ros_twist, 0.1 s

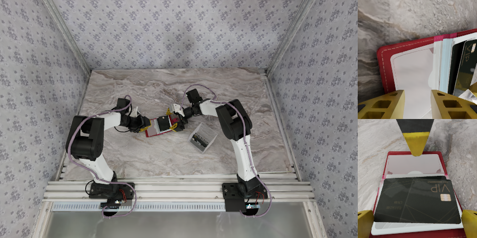R 353 46 34, -19 88 -44, 98 22 1, 84. L 324 164 24, 20 -62 -76, 18 -73 65, 23. Camera -167 -1 955, 50 0 -87, 0 -100 0

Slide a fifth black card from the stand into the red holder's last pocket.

right_twist: {linear: {x: 0.002, y: -0.006, z: -0.001}, angular: {x: 0.00, y: 0.00, z: 0.00}}
right_gripper: {position: 0.082}
left_twist: {linear: {x: 0.000, y: 0.000, z: 0.000}, angular: {x: 0.00, y: 0.05, z: 0.00}}
left_gripper: {position: 0.022}
